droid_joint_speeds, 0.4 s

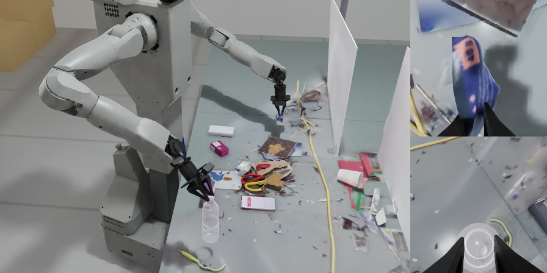R joints 2 -93 35 114 -100 -1 -29, 506 -503 273, 74 -12 -66, -16 -99 0, 28. L joints 7 55 -25 -95 -19 31 64, 512 392 134, 17 -13 -98, -95 -28 -13, 14. Torso joints -194. Base. Head 0 57. Camera 984 -1531 1310, -36 74 -56, 90 43 0

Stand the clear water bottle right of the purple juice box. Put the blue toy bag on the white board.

[0.13, -0.19, 0.10, 0.31, 0.08, 0.24, -0.03, 0.81, 0.06, -0.13, -0.14, -0.17, -0.12, 0.24, 0.04, 1.00, 0.000, 0.000, 0.000, 0.000, 0.00, 0.00]
